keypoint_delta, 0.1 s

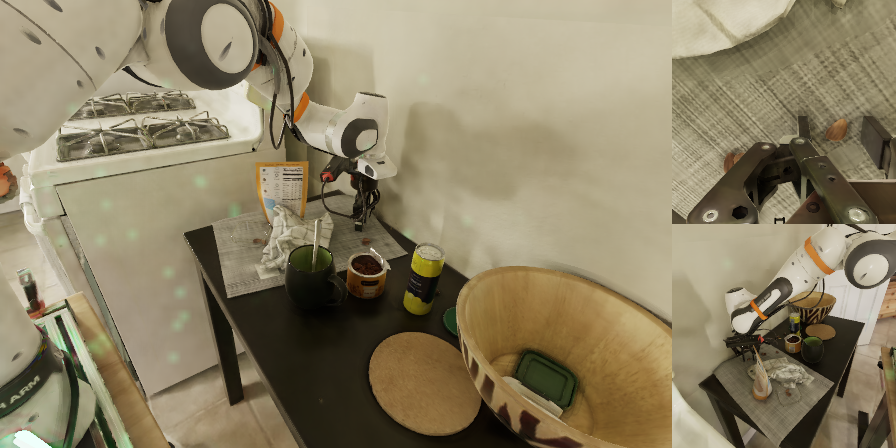R 93 506 810, 0 100 -1, 27 1 96, 43. Camera 519, 3 53 85, 100 -5 0

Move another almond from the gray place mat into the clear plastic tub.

R500500500501500505499500496
